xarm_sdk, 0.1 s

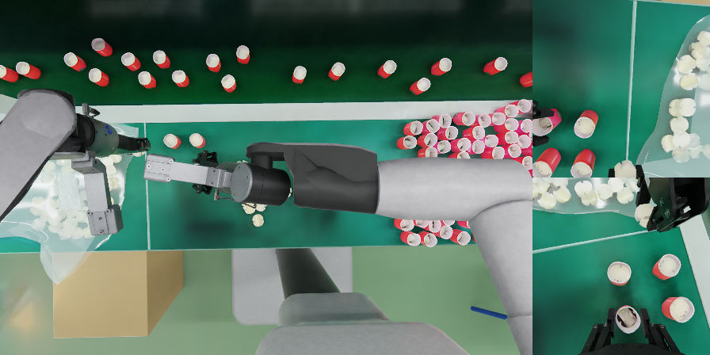R 298 262 39, 11 54 -84, 98 -20 0, 30. L 343 379 75, -1 0 -100, -9 100 0, 25. Camera 281 117 731, 0 -1 -100, -1 -100 1
right.set_servo_cartesian([298.3, 262.1, 39.3, -179.7, -33.2, 78.1])
right.set_gripper_position(368)
left.set_servo_cartesian([342.8, 378.8, 74.6, 179.8, -0.4, -175.0])
left.set_gripper_position(302)

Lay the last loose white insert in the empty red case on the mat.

right.set_servo_cartesian([299.8, 260.4, 41.4, -180.3, -33.3, 78.4])
right.set_gripper_position(526)
left.set_servo_cartesian([343.0, 379.0, 74.6, 179.8, -0.4, -175.0])
left.set_gripper_position(171)
